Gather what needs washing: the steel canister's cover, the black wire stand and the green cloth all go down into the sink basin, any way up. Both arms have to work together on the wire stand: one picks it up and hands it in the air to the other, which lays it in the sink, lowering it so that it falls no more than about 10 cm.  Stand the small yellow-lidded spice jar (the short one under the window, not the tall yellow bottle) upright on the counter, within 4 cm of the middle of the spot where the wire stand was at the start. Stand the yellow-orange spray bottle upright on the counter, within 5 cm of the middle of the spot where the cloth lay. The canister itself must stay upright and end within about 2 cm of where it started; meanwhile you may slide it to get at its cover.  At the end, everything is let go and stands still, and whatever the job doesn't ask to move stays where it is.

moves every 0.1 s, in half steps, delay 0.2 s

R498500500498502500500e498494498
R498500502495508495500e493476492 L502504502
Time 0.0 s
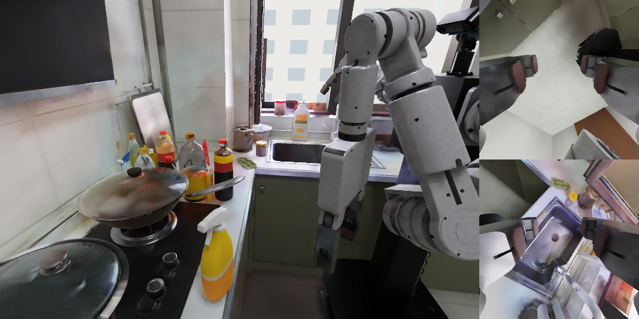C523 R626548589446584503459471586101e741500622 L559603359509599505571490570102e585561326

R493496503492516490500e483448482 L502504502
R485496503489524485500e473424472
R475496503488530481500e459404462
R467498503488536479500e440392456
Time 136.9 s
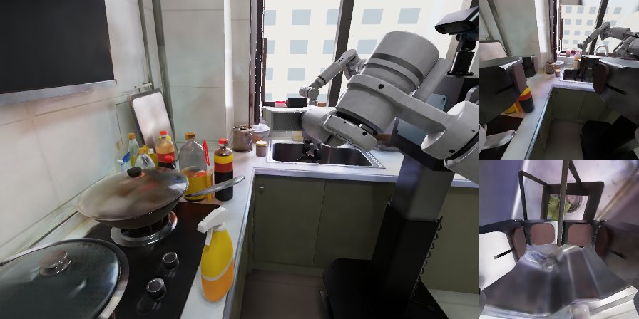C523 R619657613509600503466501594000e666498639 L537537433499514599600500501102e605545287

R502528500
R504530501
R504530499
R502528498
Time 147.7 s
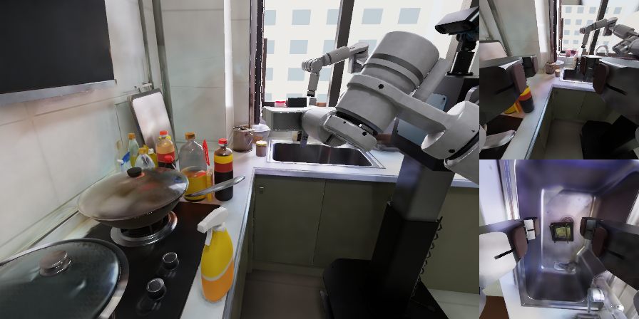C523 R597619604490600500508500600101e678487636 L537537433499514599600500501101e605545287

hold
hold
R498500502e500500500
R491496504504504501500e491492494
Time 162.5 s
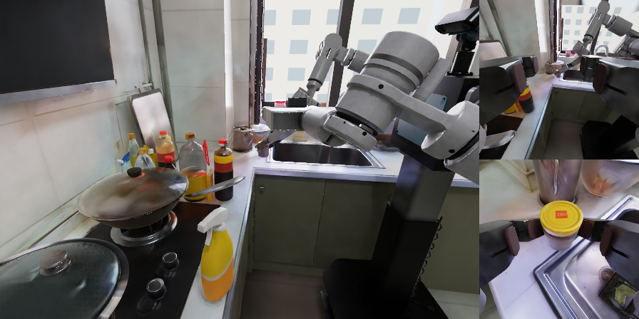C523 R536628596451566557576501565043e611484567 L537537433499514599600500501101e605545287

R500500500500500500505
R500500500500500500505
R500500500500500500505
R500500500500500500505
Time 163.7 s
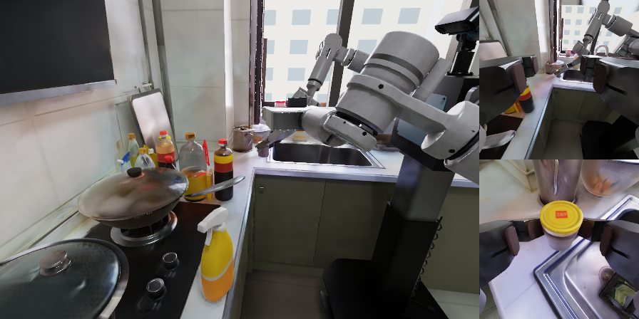C523 R536628596451566557576501565043e611484567 L537537433499514599600500501101e605545287

R500500500500500500505
R500500500500500500505
R500500500500500500505
R500500500500500500505
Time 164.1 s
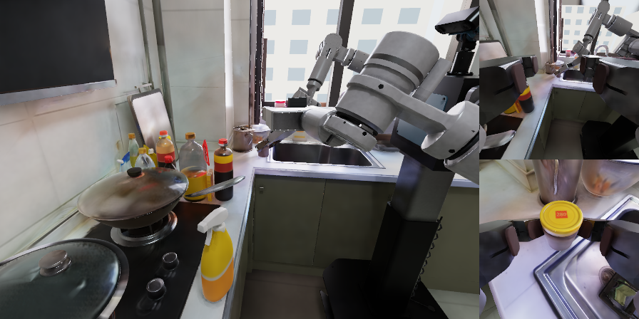C523 R536628596451566557576501565043e611484567 L537537433499514599600500501102e605545287

R500500500500500500505
R500500500500500500505
R500500500500500500505
R500500500500500500505
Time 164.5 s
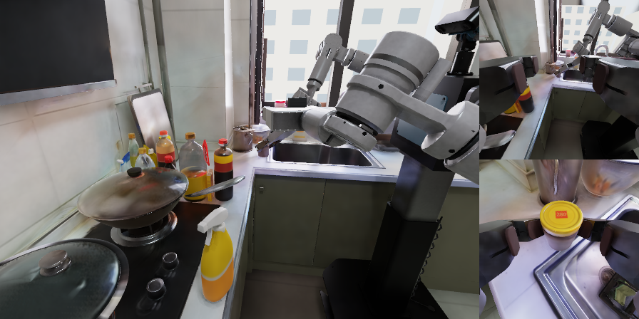C523 R536628596451566557576501565043e611484567 L537537433499514599600500501101e605545287

R500500500500500500505
R500500500500500500505
R500500500500500500505
R500500500500500500505
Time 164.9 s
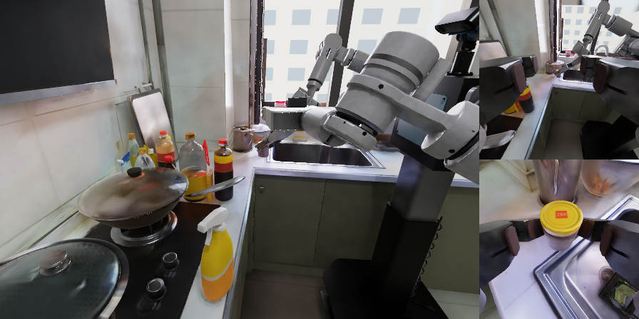C523 R536628596451566557576501565043e611484567 L537537433499514599600500501101e605545287

R500500500500500500505
R500494500500500500505
R500488500500500500505
R520466476500500500505
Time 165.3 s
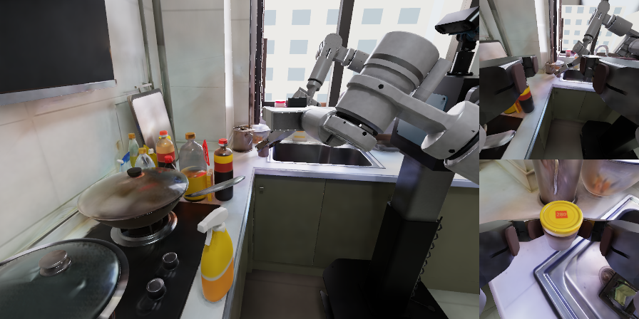C523 R536627596451566557576501565043e611483567 L537537433499514599600500501102e605545287

R541448452500500500505
R544440440500498500505
R544440440500498502505
R524464464500498502505e524470475
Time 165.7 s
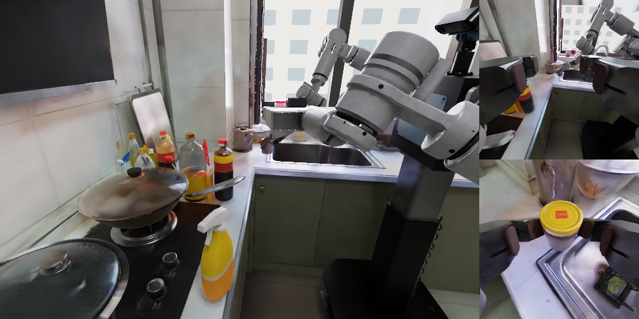C523 R542620591451566558577501564043e615478565 L537537433499514599600500501101e605545287

R505488489500500500505e509490486
R500498500500500500505
R500500500500500500505
R500498500502500500505
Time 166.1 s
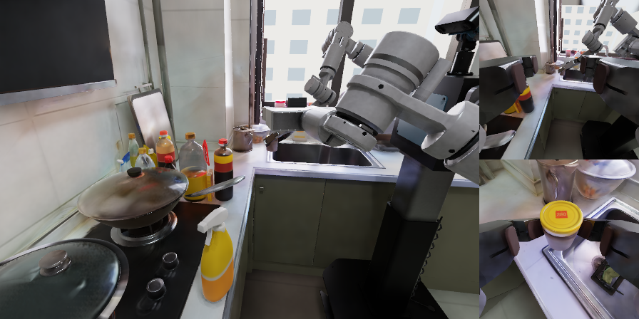C523 R547614584451566557576502565043e619473562 L537537433499514599600500501101e605545287

R500500500500500500505
R498500498500500500505
R500500500500500500505
R500500500500500500505
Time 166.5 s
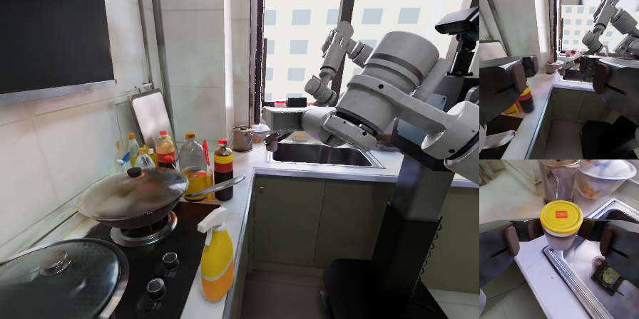C523 R546614584450565557576501565043e619473561 L537537433499514599600500501101e605545287

R500500500500500500505
R500500500500500500505
R500500500500500500505
R500500500500500500505
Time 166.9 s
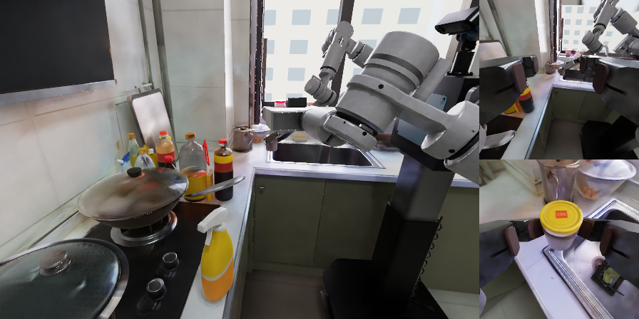C523 R546614584450565557576501565043e619473561 L537537433499514599600500501101e605545287

R500500500500500500505
R500500500500500500505
R500500500500500500505
R495502495500498500505e498502500
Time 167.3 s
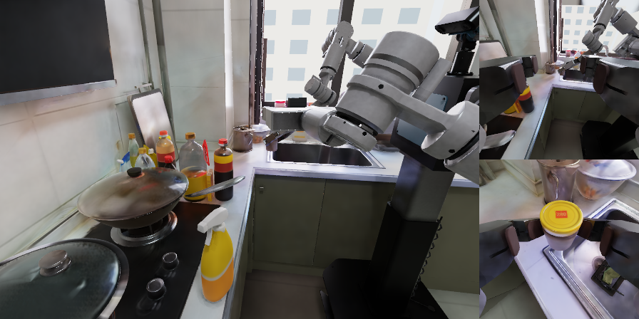C523 R546614584450565557576501565043e619473561 L537537433499514599600500501101e605545287

R480508477498494498505e494506499
R459514454497490495505e488512499
R439520432495484495505e482520498
R423524412493480496505e478526499
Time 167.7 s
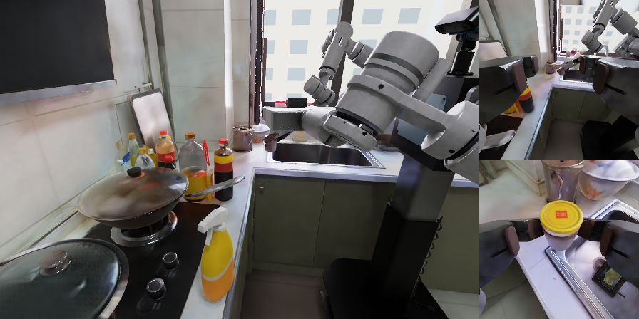C523 R543614581449566556574501567043e619474561 L537537433499514599600500501101e605545287

R412524397491476496505e473532500
R401522382491472494505e471536500
R390516376491470496505e468542497
R384512373490470498505e466548499
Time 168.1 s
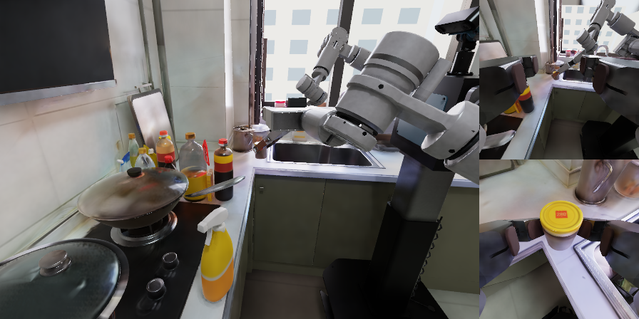C523 R526619562444571543562502578043e614479561 L537537433499514599600500501101e605545287

R382506376492470498505e466554499
R380500382494470501505e466556497
R379494396493470503505e468558497
R382492413495472505505e469558499
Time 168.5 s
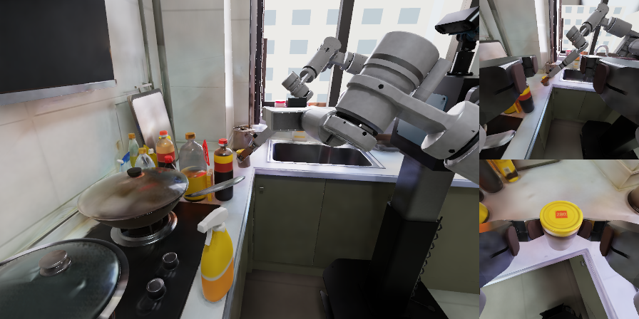C523 R501620535437574525542505591044e607489561 L537537433499514599600500501101e605545287

R383488434496476507505e472562498
R390490451499480506505e474564496
R395494475501484506505e476562497
R403498493502486509505e480560498
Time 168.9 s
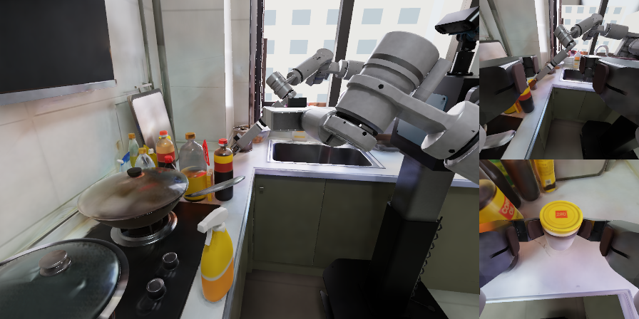C523 R475617518430571509521508597044e601501561 L537537433499514599600500501101e605545287

R415504512505488507505e484554501
R427508523505490505505e486550499
R437512533505494505505e490546500
R449514536505496503505e492540500
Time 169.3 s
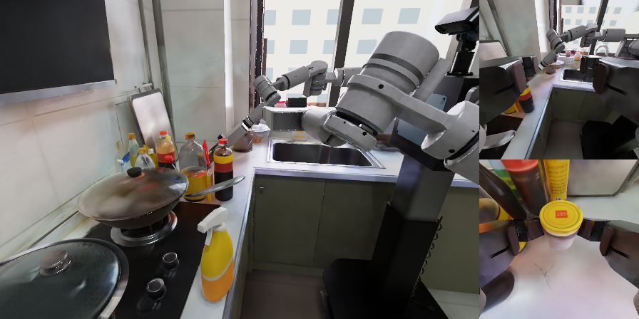C523 R455617518426567504510505599044e596513560 L537537433499514599600500501101e605545287

R462514533505496503505e494532499
R476514525503498503505e496522501
R488510518502500500505e498512500
R496504507500500500505e500504500
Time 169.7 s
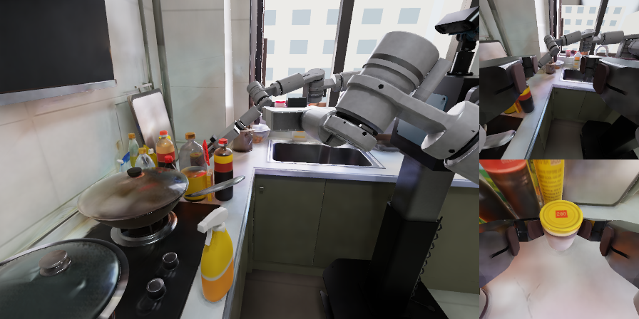C523 R445620525424565504506502600044e595521560 L537537433499514599600500501102e605545287

R498500502500500500505
R498498500502500500505
R500500500500500500505
R500500498500500500505
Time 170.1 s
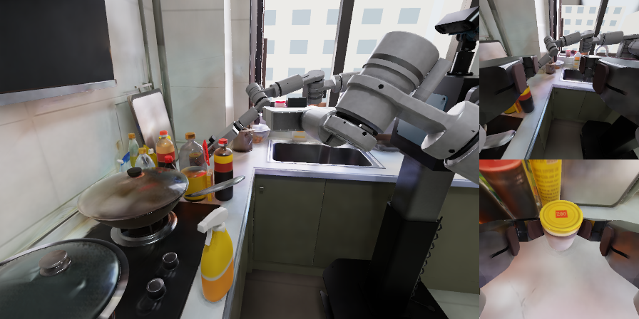C523 R444620526424565504506501600044e595522560 L537537433499514599600500501101e605545287

R500498502500500500505
R500500498500500500505
R500500500500500500505
R500500498500498500505
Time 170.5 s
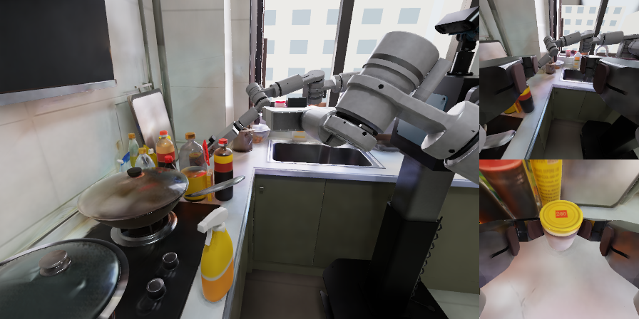C523 R444620526424565504506501600044e594522560 L537537433499514599600500501101e605545287

R500500502500500500505
R500500500500500500505
R500500500500500500505
R500500500500500500505
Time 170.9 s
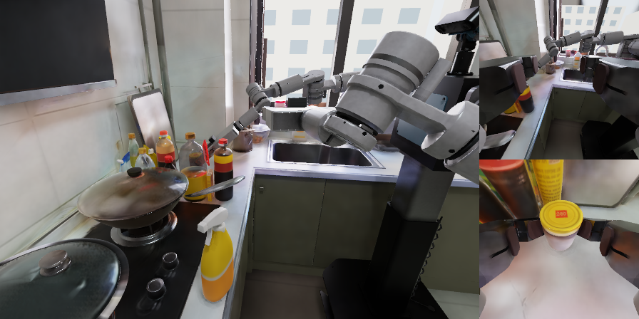C523 R444620526424565504506501600044e595522560 L537537433499514599600500501102e605545287

R500500500500500500505
R500500500500500500505
R500500500500500500505
R500512500500500500505
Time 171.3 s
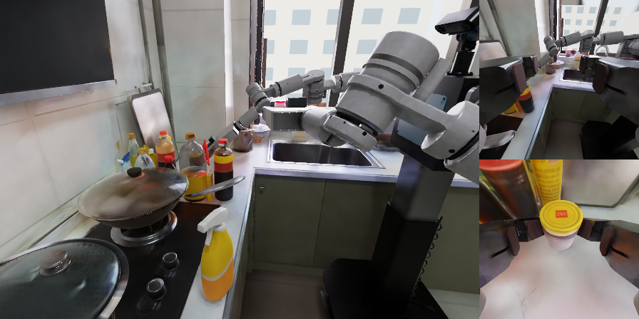C523 R444620526424565504506501600044e594523560 L537537433499514599600500501101e605545287

R500524500500500500505
R500530500500500500505
R502530500500500500505
R502522498500500500505e502498482
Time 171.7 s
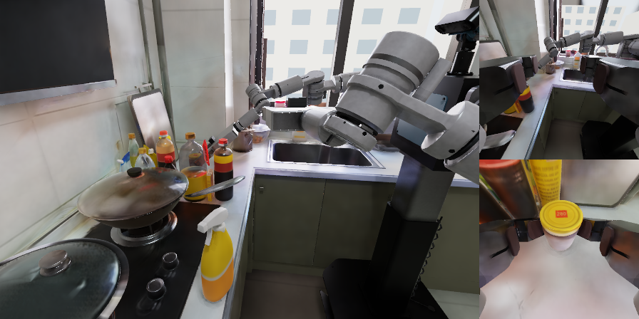C523 R444622527424564504506501600044e594523559 L537537433499514599600500501101e605545287

R500516500500500500505e502494482
R497502505502500500540
R500500502502500500540
R500500500500500500524
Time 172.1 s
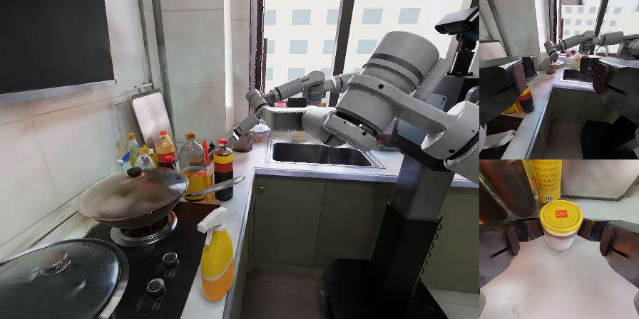C523 R444627526424565504506501600053e594524557 L537537433499514599600500501102e605545287

R500502500500500500510
hold
hold
hold
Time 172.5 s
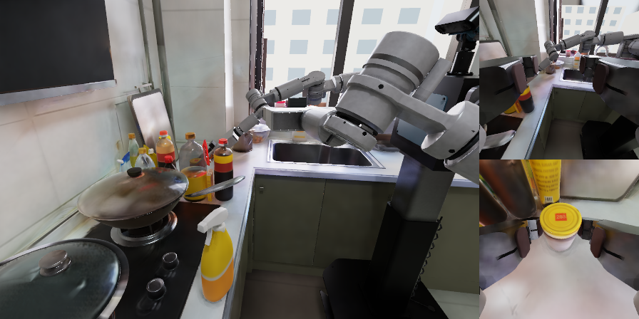C523 R444627527424564504506501600085e594524557 L537537433499514599600500501101e605545287

hold
hold
hold
hold
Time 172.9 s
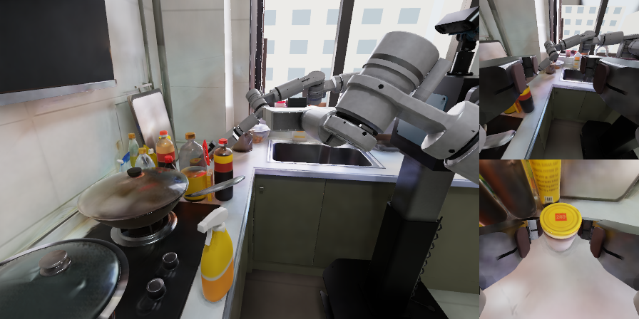C523 R444627527424564504506501600085e594524557 L537537433499514599600500501101e605545287

hold
hold
hold
hold
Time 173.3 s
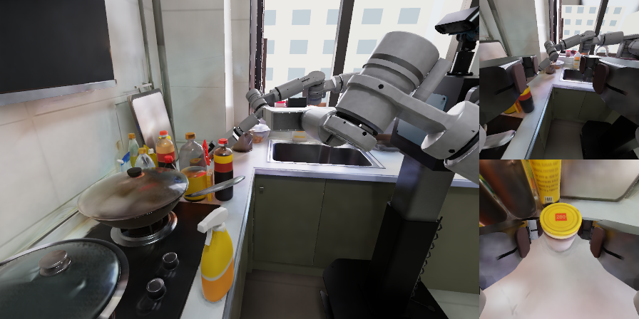C523 R444627527424564504506501600085e594524557 L537537433499514599600500501101e605545287

hold
hold
hold
hold
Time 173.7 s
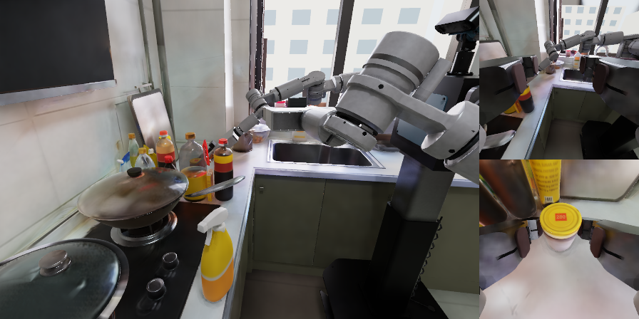C523 R444627527424564504506501600085e594524557 L537537433499514599600500501101e605545287

hold
hold
hold
hold
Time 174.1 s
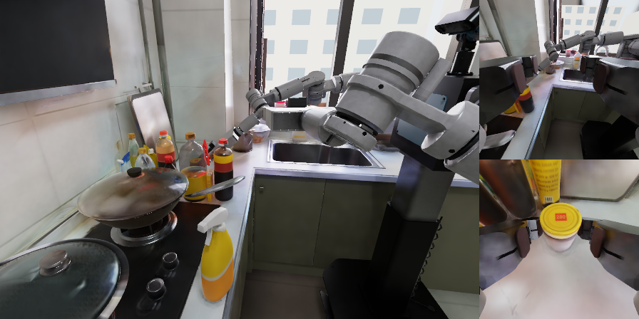C523 R444627527424564504506501600085e594524557 L537537433499514599600500501101e605545287

hold
hold
hold
hold
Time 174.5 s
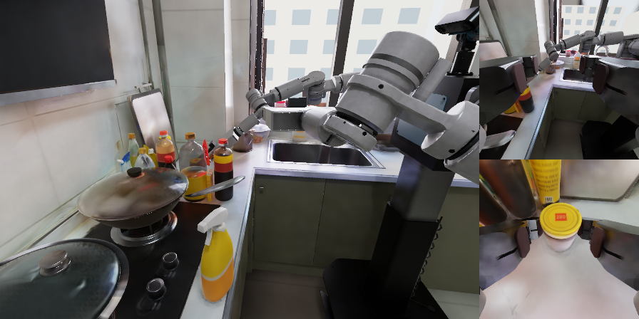C523 R444627527424564504506501600085e594524557 L537537433499514599600500501101e605545287

hold
hold
hold
hold
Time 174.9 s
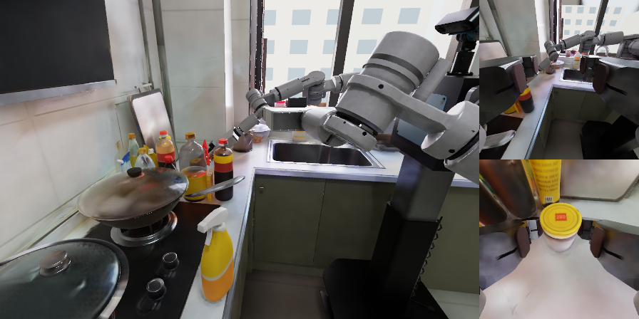C523 R444627527424564504506501600085e594524557 L537537433499514599600500501101e605545287

hold
hold
hold
hold
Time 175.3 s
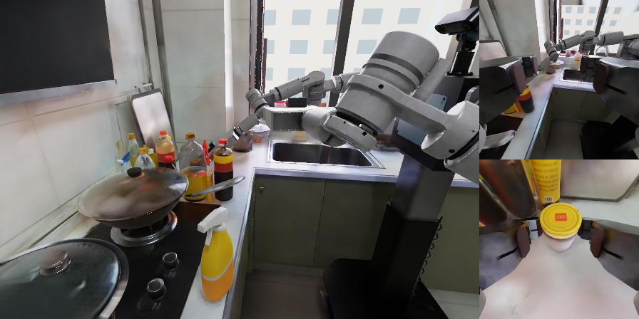C523 R444627527424564504506501600085e594524557 L537537433499514599600500501101e605545287

hold
hold
hold
hold
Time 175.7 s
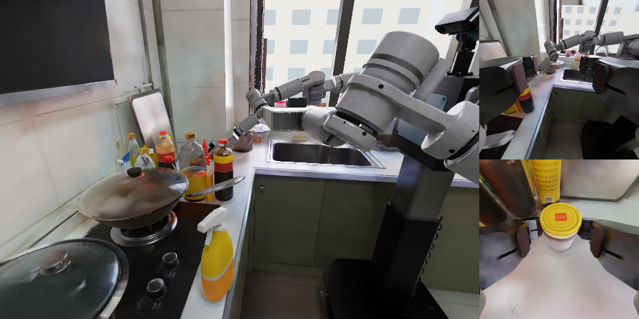C523 R444627527424564504506501600085e594524557 L537537433499514599600500501101e605545287

hold
hold
hold
R521478498
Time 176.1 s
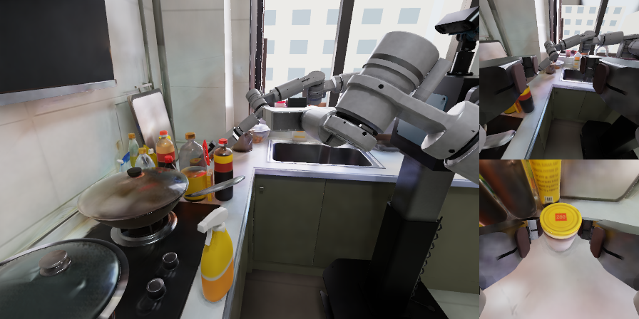C523 R444627527424564504506501600085e594524557 L537537433499514599600500501101e605545287

R542456497
R546442498
R547444502
R547444500502498500517
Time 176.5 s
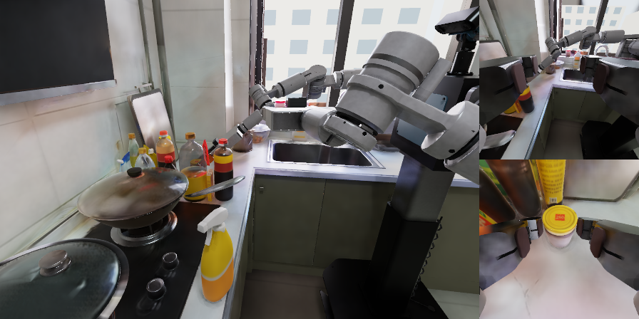C523 R450622524424565503506501600085e596516560 L537537433499514599600500501102e605545287

R547444502502500500517
R547444500500500500506
R547446498
R526468502
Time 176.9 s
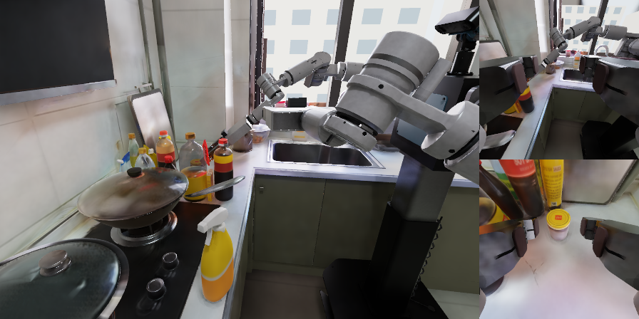C523 R460611524424565503505501600101e600502564 L537537433499514599600500501101e605545287

R506488501
hold
hold
hold
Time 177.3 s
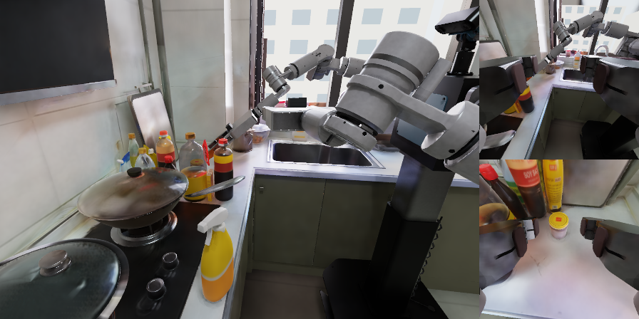C523 R465604524423564503505501600101e604495566 L537537433499514599600500501101e605545287

hold
hold
hold
hold
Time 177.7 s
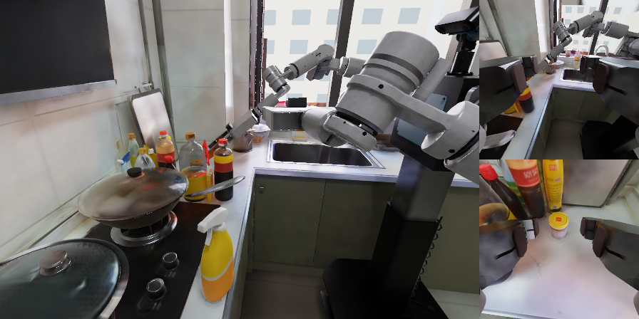C523 R465605524424564503505501600101e604495566 L537537433499514599600500501102e605545287

hold
hold
hold
hold
